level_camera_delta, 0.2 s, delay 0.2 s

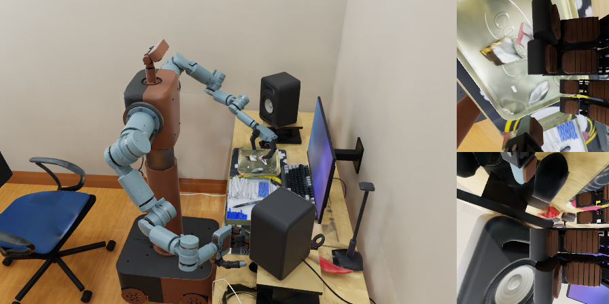R 77 1201 1052, 85 7 -51, -52 10 -85, 78, tips -75 -63 115, -94 -152 119, -71 -166 115, -14 -82 63, 5 -92 53. L 162 1180 1705, -47 86 -22, 88 43 -21, 40, tips -73 76 106, -77 126 112, -53 137 111, -12 82 60, 8 92 54. Camera 1272, 0 56 83, 100 0 0

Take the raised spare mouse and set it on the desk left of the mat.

R526523493500500500499t500501500r500500500l500500499 L497503500500500501503t500501499i500499500m500499500r500500500l500500500
